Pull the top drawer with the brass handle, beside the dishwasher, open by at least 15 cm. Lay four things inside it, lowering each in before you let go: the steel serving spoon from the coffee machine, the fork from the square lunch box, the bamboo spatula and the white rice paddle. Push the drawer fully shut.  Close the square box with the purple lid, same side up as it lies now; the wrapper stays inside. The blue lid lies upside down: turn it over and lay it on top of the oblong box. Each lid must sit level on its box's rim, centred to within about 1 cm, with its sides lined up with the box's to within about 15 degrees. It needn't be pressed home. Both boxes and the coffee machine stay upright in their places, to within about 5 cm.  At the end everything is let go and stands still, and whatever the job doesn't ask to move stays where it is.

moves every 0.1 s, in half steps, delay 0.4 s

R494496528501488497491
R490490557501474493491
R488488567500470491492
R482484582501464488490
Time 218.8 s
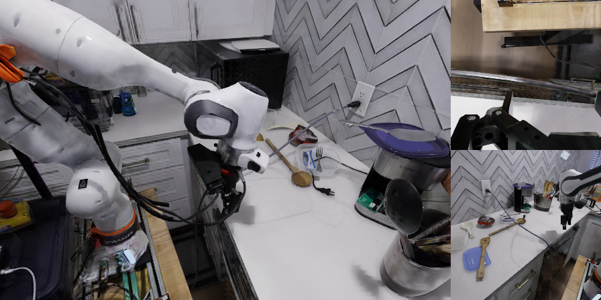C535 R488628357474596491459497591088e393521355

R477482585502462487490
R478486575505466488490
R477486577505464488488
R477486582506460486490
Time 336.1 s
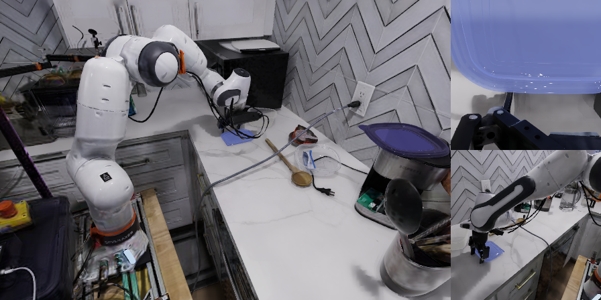C535 R503649501488595528408500461086e442535400

R535454493496548500492
R542478489492554502500
R545494487491556500492
R547498491491558500500
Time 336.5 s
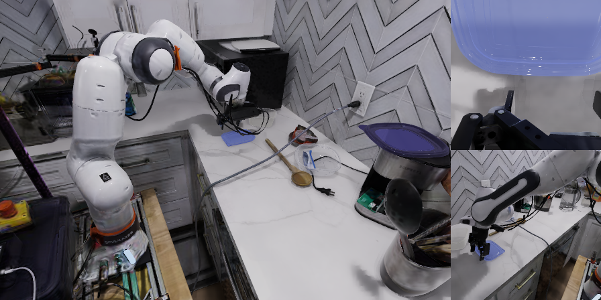C535 R502641502489595530406500465081e440533398

R549498495494560497492
R551496498494560497500
R551496498495560496493
R551496498495560496500
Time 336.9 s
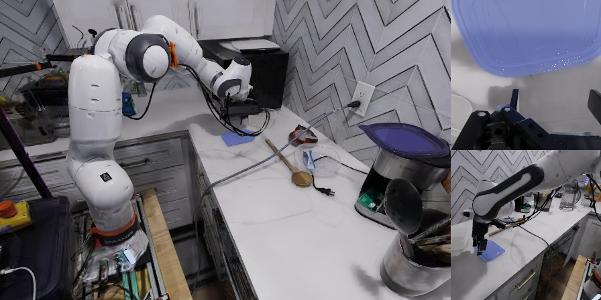C535 R506638499493595529401496487075e438531397

R554496499495560496492
R555496501495560496495
R556496502495560496492
R556496504495560494500
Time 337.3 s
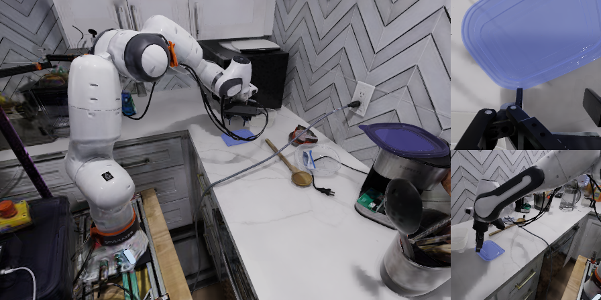C535 R512637497499596527401495515066e438532397

R558498508495558494492
R559500510495558496500
R561502509495558496493
R560502507494560497500
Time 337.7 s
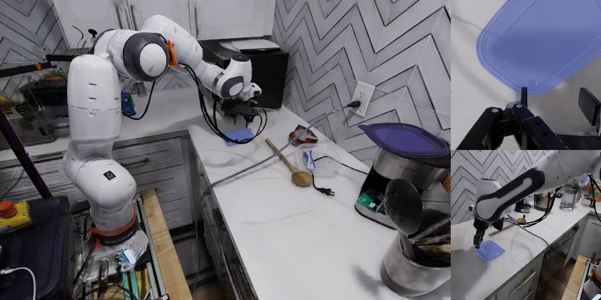C535 R517637495506597524410495543057e437532398

R548502509494544497500
R543502509494540497495
R540500508494536497495
R539500506494536497500
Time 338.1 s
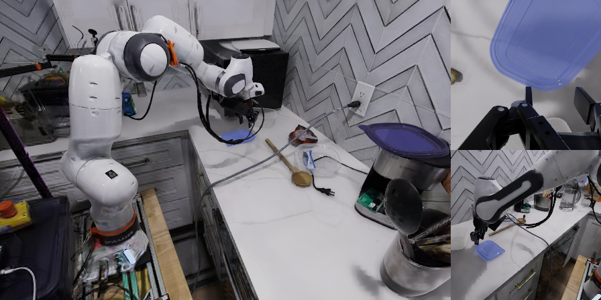C535 R523636494512597520425496566049e438533399

R533500507494528497500
R531502507494526497500
R531502507494526497500
R534502505492530497500
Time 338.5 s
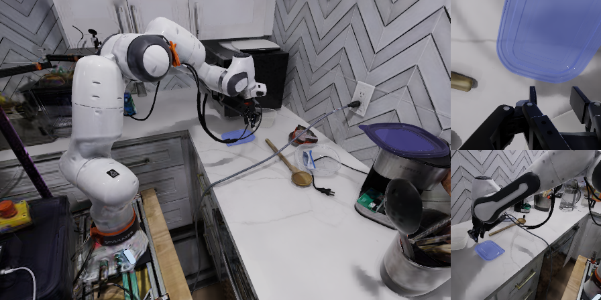C535 R527636493515598516439496579042e438534401

R534500505492530497500
R531500507493524495500
R525500509493516495500
R519502510495510494500
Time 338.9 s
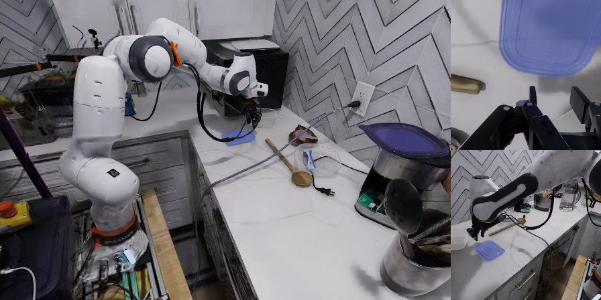C535 R530636493516598514449496586042e439535403

R516502510495506496500
R516502510495506496500
R515502508495504496500
R514502509495504496500
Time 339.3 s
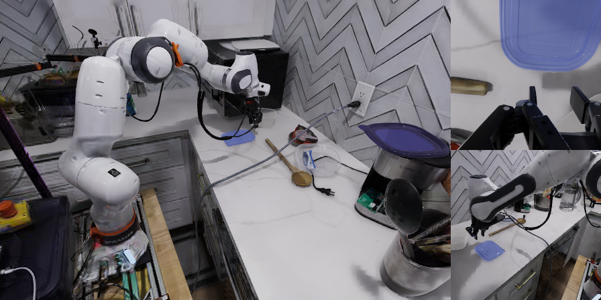C535 R532635492516598511457497590042e440536404

R508502507
R505502504
hold
hold
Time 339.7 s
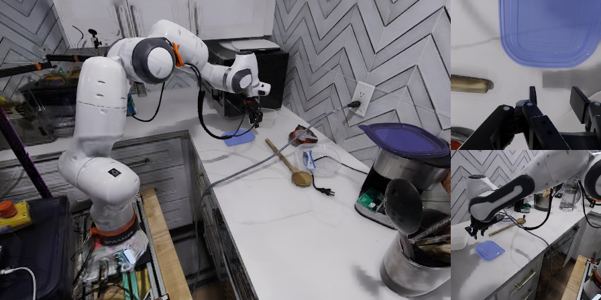C535 R533635493518598510459498591042e440537405

R500498496
R498498496
R496498497
R496498497
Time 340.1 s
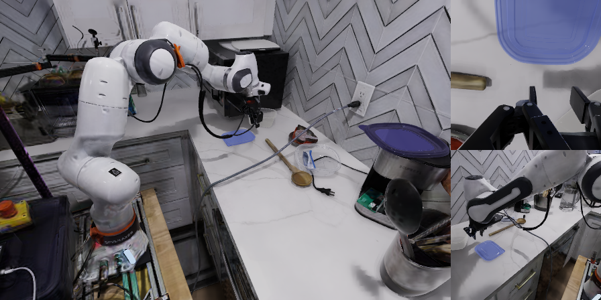C535 R534636494519598508460500592042e440538407

R496498497
R496498497
R496498497
R496498497
R504528498500504500500
R511556499500508500500
R512568498500508500500
R516572501502508499500
R503556501
R485538497505502497500
R465520494505496497500
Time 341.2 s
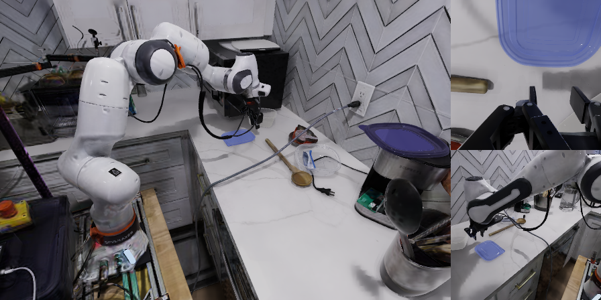C535 R534638493518598507461501592042e441539407

R446508492505490497500
R435500489505486497500
R426496484505484497500
R425496478506482499500
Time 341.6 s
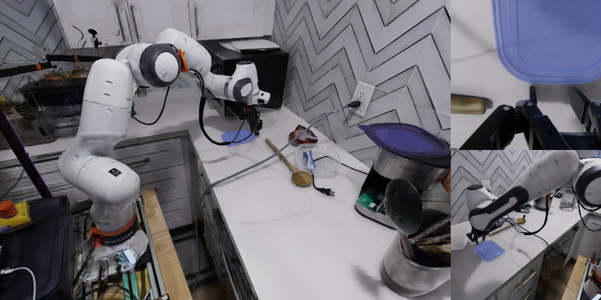C535 R534646492518598505463502593042e442541409

R426496476506482499500
R428496475505480497500
R430496474505480497500
R429496472505480497500
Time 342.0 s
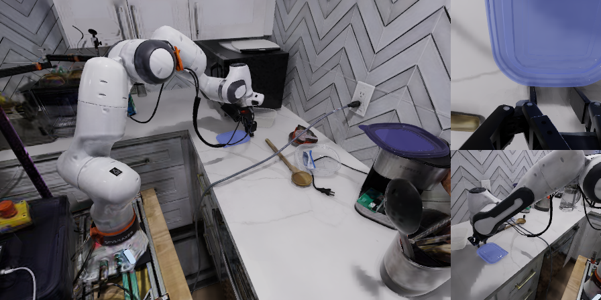C535 R524647491518598506458502591042e438537406

R431496471505480497500
R432496470505480497500
R432496470505480497500
R433494467505480497500
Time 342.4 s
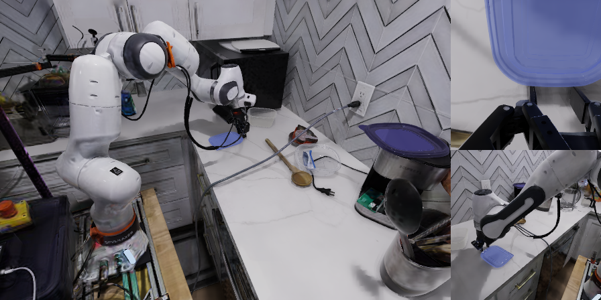C535 R515647488517598508451501587042e434532401

R433494467506480499500
R435494466506480499500
R437494465505480497500
R437494465505480497500
